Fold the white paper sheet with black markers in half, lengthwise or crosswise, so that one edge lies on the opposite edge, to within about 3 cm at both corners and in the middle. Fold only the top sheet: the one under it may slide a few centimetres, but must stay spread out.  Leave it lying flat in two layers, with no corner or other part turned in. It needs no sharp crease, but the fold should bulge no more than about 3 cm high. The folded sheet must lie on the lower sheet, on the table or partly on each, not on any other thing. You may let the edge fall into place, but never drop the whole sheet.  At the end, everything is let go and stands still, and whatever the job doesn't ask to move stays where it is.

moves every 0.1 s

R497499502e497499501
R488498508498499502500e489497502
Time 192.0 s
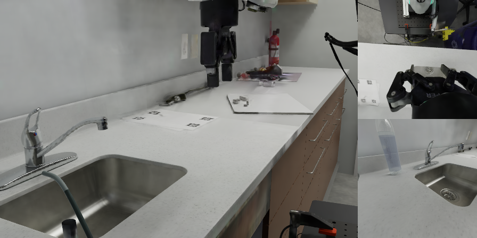C514 R526532436505600496460498408088e632444392

R474495518497498505500e477493506
R457492532495497509500e461490511
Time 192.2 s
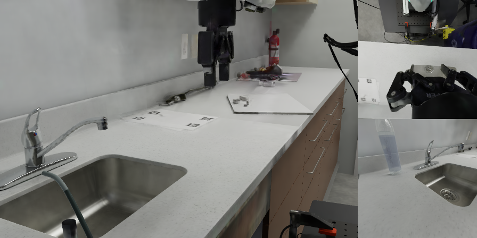C514 R523532438502600495461497408088e630443393

R442491548493497512500e445488519
R430492566493496514500e430488529
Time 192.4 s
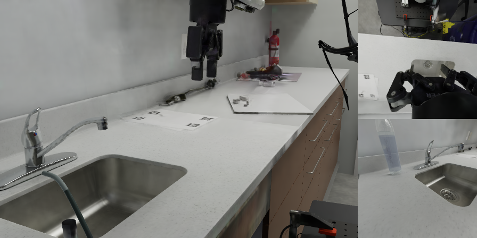C514 R516530444495600493462492408088e624442394

R422496585493496517500e419491541
R418501604495496519500e413497553
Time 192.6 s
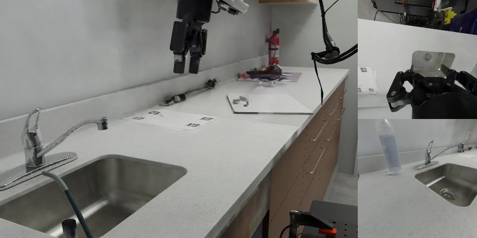C514 R506529456486599490464486408088e615440398

R438504580496497514500e433501545
R441509593499497515500e434508554
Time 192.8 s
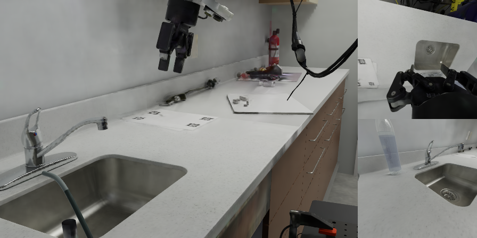C514 R497530471479597488466482408088e604440405

R443512611502498518500e437516563
R449516640505499522500e437526576
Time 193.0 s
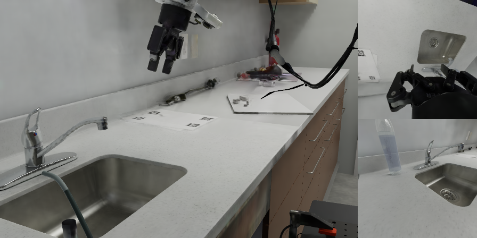C514 R490532485470595490468480407088e597442413

R465514612504500516500e452523561
R477523626506501516500e457532570
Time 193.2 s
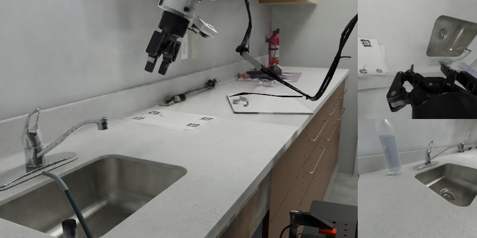C514 R487535505462592493468480407088e589445422

R486529636509503517500e464541576
R487520604508502514500e475534559
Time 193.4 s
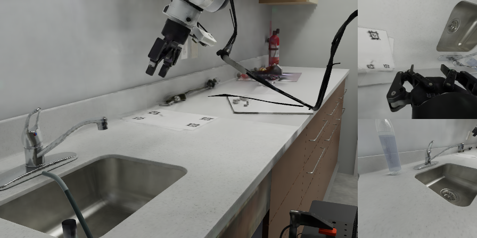C514 R486539523455589497468481407088e585450431

R501528617510503514500e479542565
R514534626513505514500e486550568
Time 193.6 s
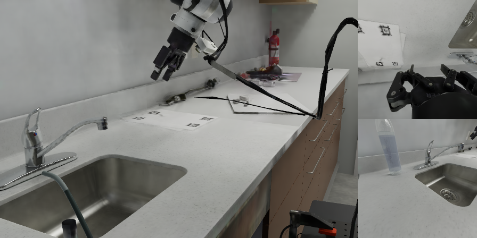C514 R488544539450587503466484407088e582455440

R530540638515507514500e492558572
R524531603511505510500e496547555
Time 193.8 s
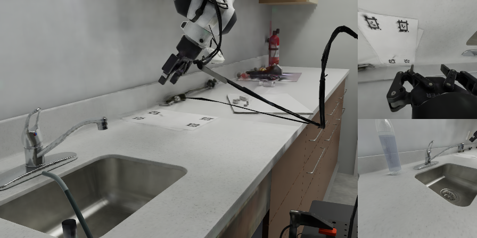C514 R495551557446584510463488408088e581462449

R532534597512505509500e500549552
R533531590513506508500e503548546
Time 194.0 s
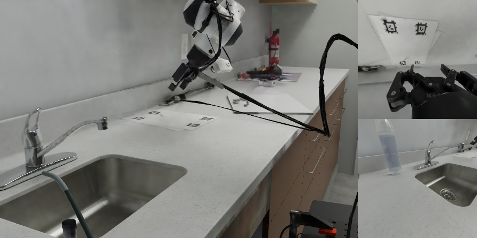C514 R501557571444581516460491409088e582468456

R537529586513506507500e506547542
R536527574512506506500e508543536
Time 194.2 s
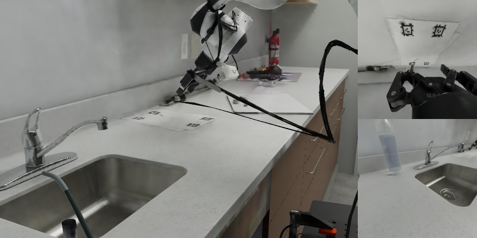C514 R508562582443579523457495410088e582474462

R525518554509504505500e506534527
R509507534507502504500e503522516
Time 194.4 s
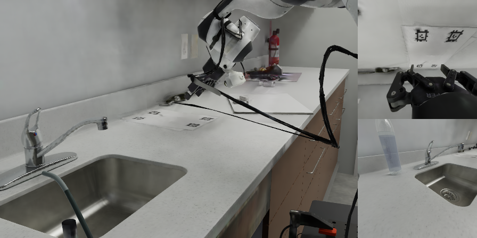C514 R514567590443578526455497411088e584478466

R497497519505500503500
R491492511504500503500
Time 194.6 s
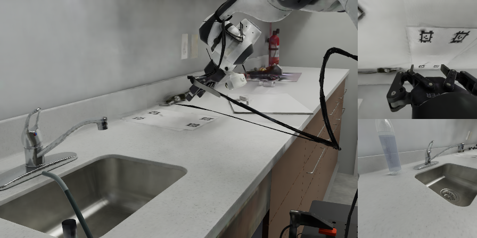C514 R515567591442577527455498411088e584480467

R491491508503500502500
R494493507503500502500
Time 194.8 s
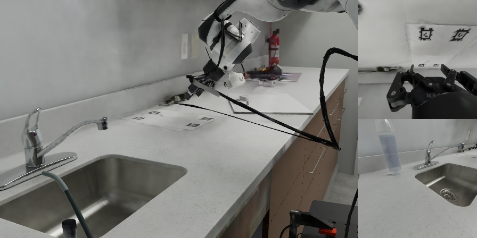C514 R514566592442577528455498411088e584480467

R496495507503500502500
R497497506
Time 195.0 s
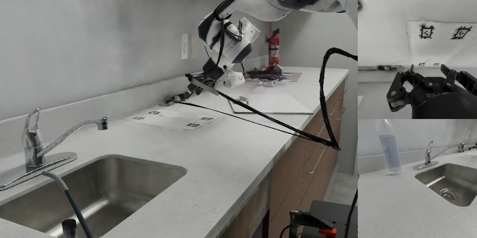C514 R513566592441576529455498411088e584480467

R498499504
R499500503
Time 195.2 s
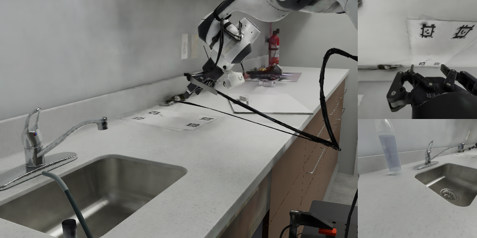C514 R513565593441575529455499411088e584481467

hold
hold
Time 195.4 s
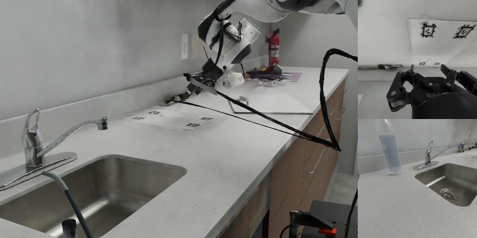C514 R513566593441575529455499411088e584481467

hold
hold
hold
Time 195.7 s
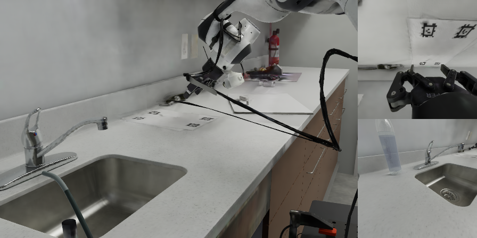C514 R513565594441575530455499411088e584481468

R502509511500500500460
R503518523500500500460
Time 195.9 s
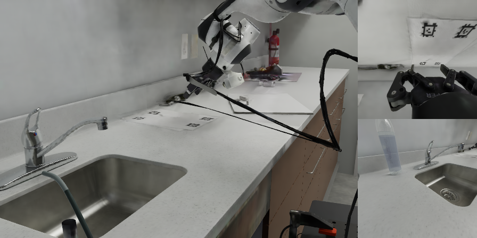C514 R513566595440575530455500411081e583482468

R504519524499500499460
R505526526499500499470
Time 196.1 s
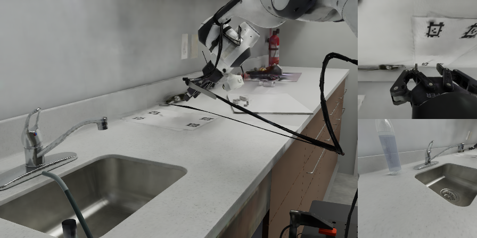C514 R513569598440574531454500411061e583487470

R504528524498500499480
R503524520498499499490
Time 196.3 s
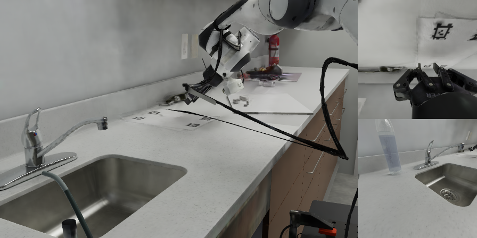C514 R513573601440574531454500411046e583492473

R503523516
R503521512
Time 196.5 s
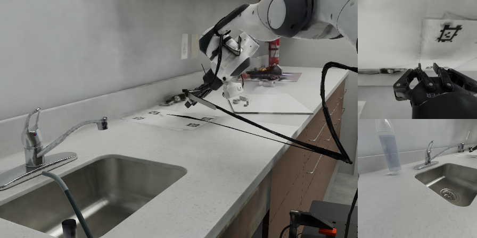C514 R513576604440573531454500411045e583496474

R503519509498499498500
R502516507498499497500
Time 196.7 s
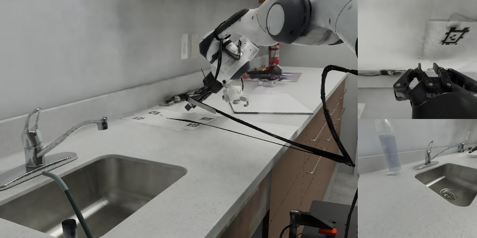C514 R513579605440573532454500411045e582499475

R502512505498499497500
R502510503498499497500
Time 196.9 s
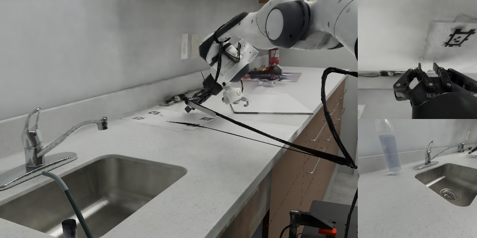C514 R513580606440573532454500411045e582502476

R503510501497500498500
R503511500497500497500
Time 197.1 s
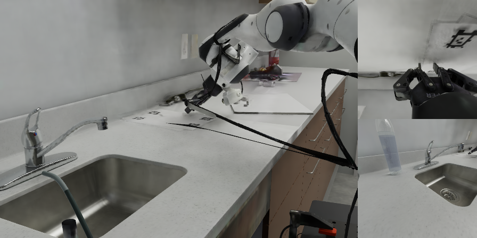C514 R513582606440573532454500411045e582503476

R503511499497499497500
R503510499497499497500
